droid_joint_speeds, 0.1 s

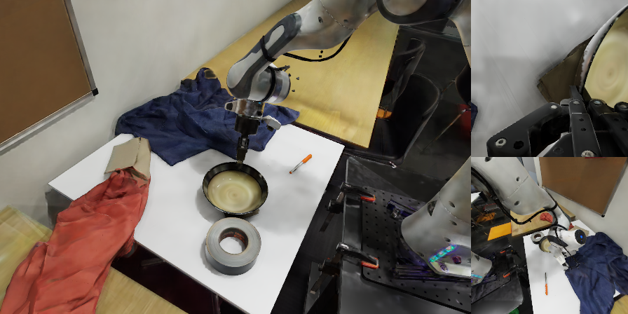R joints -27 45 5 -107 32 132 -60, 535 -129 60, -5 50 -86, -16 85 50, 4. Camera 409 520 731, 15 -71 -69, -95 -29 9

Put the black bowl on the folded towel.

[-0.01, 0.05, 0.01, 0.02, 0.03, 0.05, 0.00, 1.00]
